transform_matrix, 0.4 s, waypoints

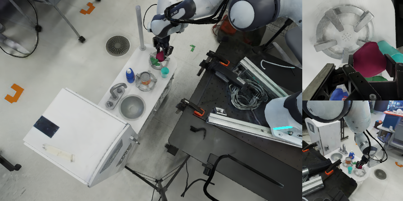R 605 -118 100, -16 29 -94, -95 22 23, 53. Camera 355 393 1060, 15 -24 -96, -84 -53 0
matrix: -0.277 -0.948 -0.157 0.605 -0.931 0.225 0.287 -0.118 -0.237 0.226 -0.945 0.100; gripper: 0.053

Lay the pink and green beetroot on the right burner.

matrix: -0.164 -0.984 -0.073 0.624 -0.938 0.133 0.320 -0.139 -0.306 0.121 -0.944 0.065
